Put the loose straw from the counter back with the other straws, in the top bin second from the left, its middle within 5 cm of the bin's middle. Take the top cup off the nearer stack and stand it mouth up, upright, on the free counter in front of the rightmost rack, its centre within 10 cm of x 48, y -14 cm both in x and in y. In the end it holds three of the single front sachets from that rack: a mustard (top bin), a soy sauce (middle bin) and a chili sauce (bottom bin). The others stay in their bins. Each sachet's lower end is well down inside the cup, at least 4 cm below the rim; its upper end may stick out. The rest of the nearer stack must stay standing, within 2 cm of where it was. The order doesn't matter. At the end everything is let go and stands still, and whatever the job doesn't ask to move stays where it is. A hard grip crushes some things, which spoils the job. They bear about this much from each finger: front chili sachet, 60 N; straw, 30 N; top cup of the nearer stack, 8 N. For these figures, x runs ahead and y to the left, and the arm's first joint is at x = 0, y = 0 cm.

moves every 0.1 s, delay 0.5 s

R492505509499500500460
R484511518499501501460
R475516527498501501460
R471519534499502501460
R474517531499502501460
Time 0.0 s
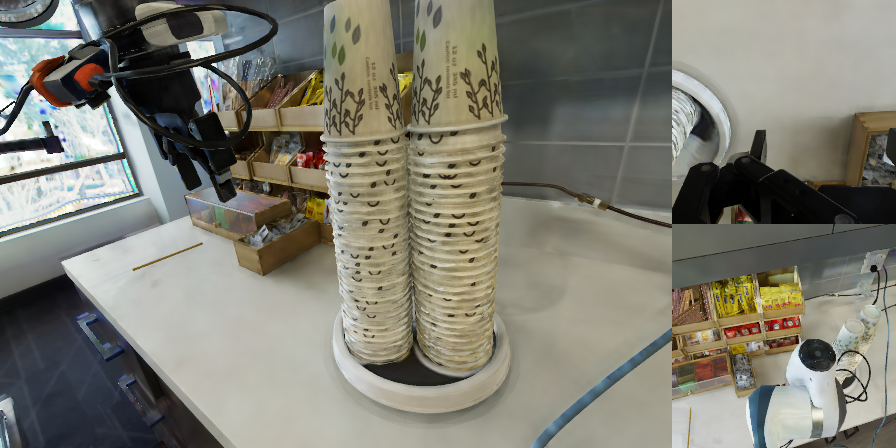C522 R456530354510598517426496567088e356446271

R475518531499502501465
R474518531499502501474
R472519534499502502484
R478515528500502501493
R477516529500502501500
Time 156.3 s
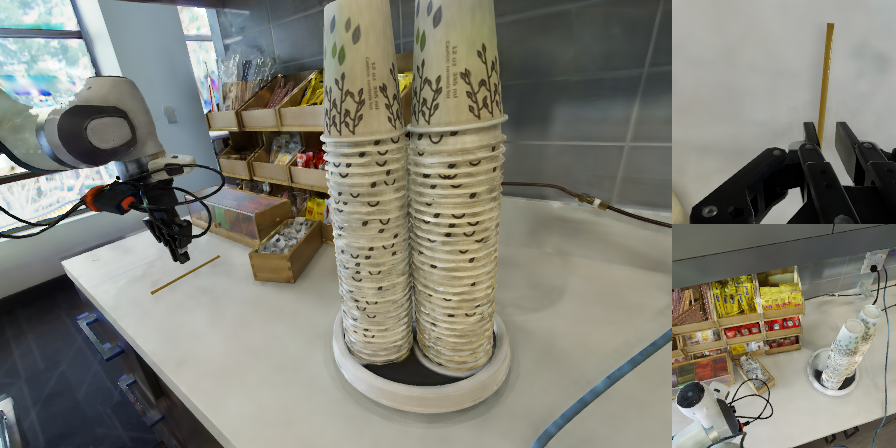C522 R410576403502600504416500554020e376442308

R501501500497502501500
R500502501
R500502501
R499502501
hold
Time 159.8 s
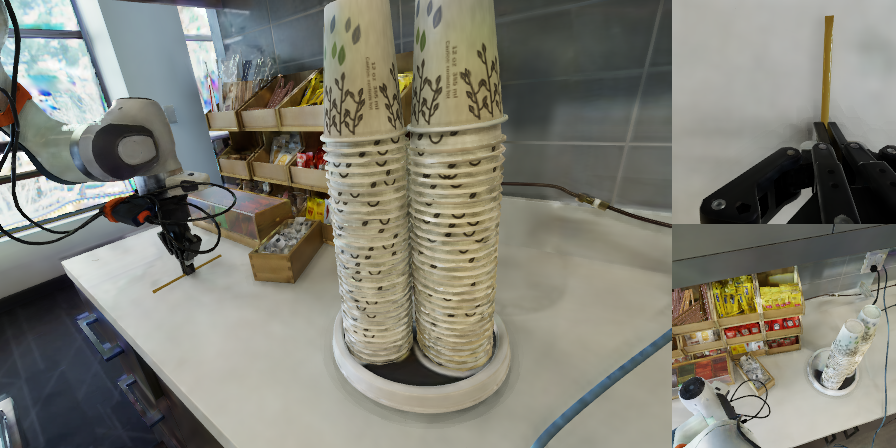C522 R411584405500600500418500557005e384445317

R499501497
R499501497
R499501497
R499501497
R499501497
R499501497
R499501497
R499501497
R499501498
R499501498
R499497498
R499492497
R499488498
R499484498
R500481500500499500495
R500478502501499499514
R500477504
R500478504502499498500
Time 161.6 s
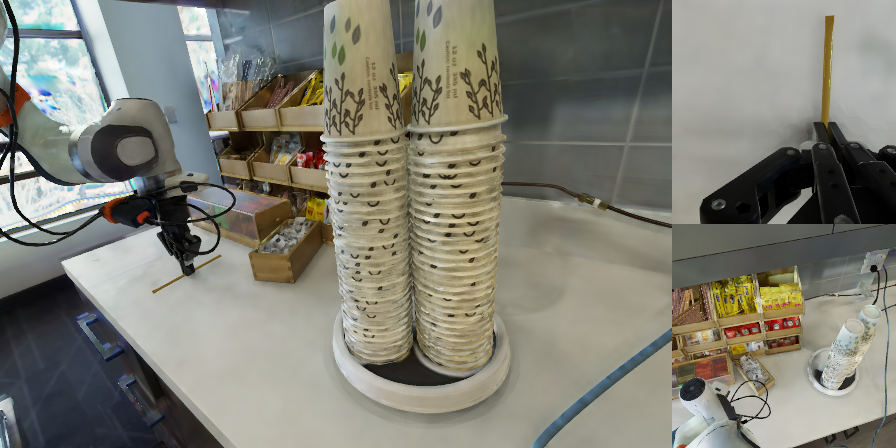C522 R410584404500600500418500557005e383445316

R500479505501499498492
R500480505501499498486
R501481505501499498489
R502481505501499498500
R502481504501499497500
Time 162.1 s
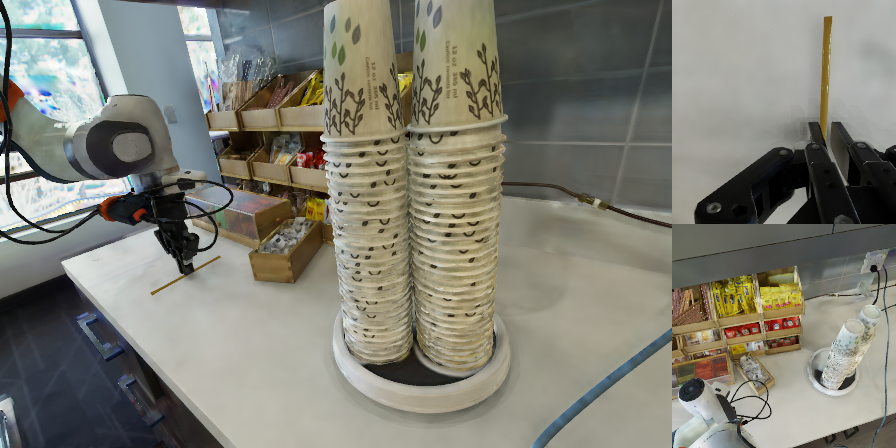C522 R410582403502600500418502557019e382444315

R502481504501498497500
R501481504501499497500
R501481504501499497495
R501481505501499497514
R502481505501499497500
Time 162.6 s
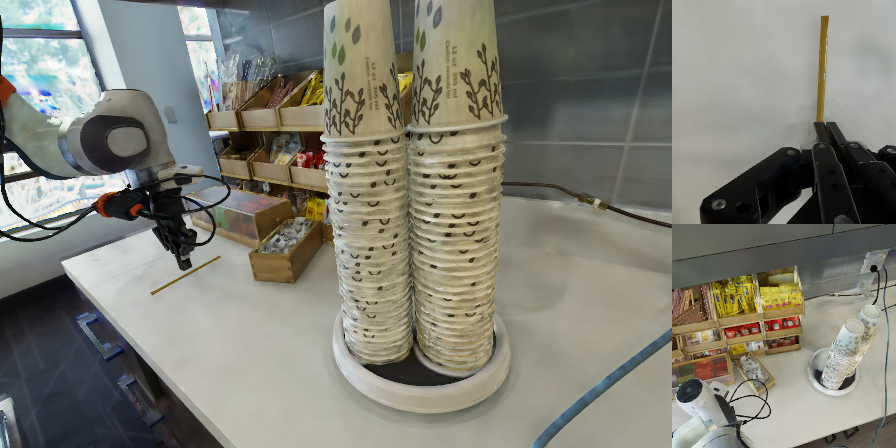C522 R410580403503600500417502556005e380444313

R502481504501499497500
R502481504501499497493
R502481504501499497486
R501481504501499496488
R501481504501499496500
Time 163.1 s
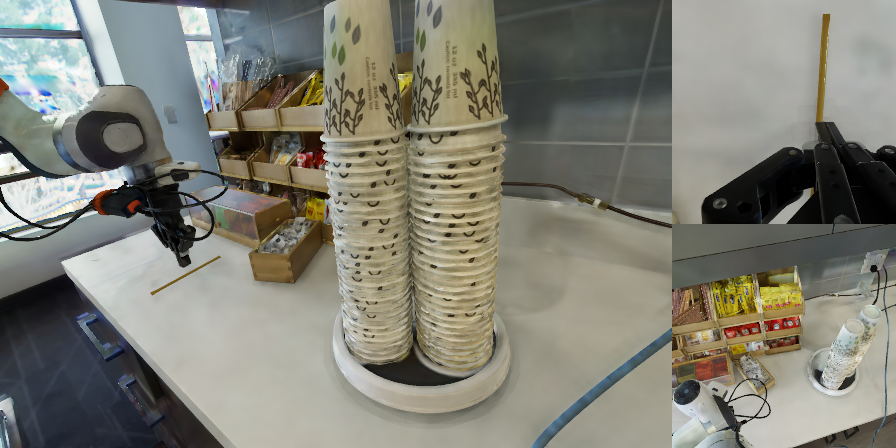C522 R411578404505600501417504555012e379443312

R501481504501499496500
R501481505501500497500
R502481505501500497500
R502481505501499497495
R502481504501499497514
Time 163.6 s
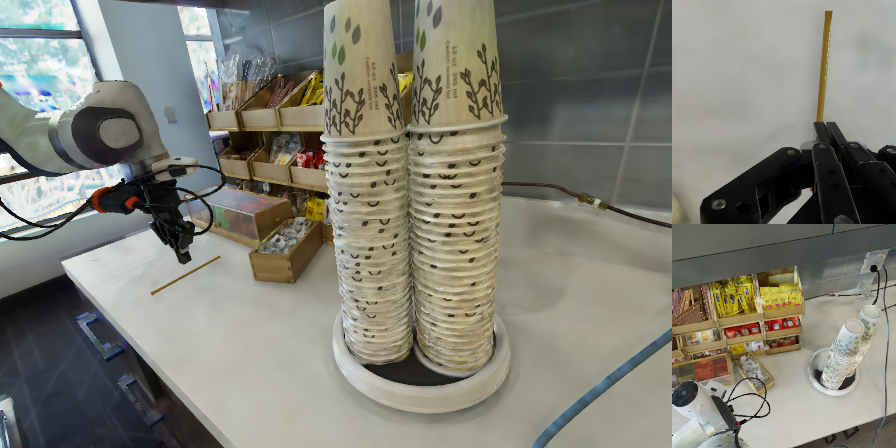C522 R411576404508600502416505554005e378443310

R502481504501499497500
R501481504501499496500
R501481504501499496493
R501481504501499496486
R501481504501500497488
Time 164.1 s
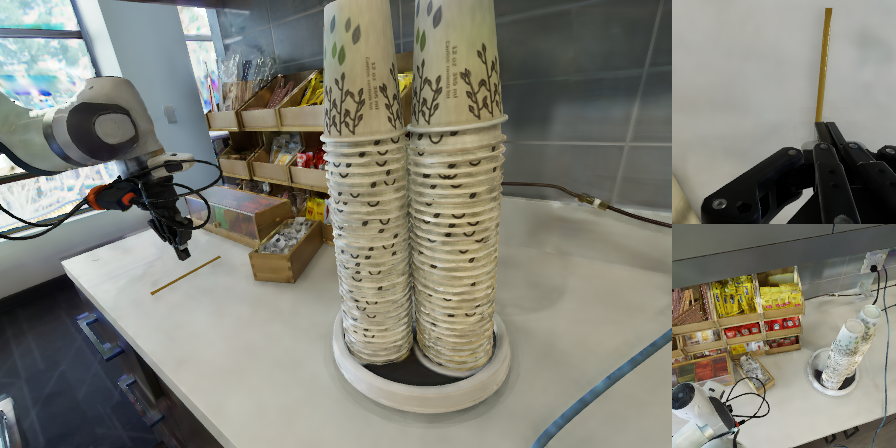C522 R411574404510599503416507553003e377443309

R502481504501500497500
R502481504501500497500
R502481504501499496500
R502481504501499496500
R501481504501499496495
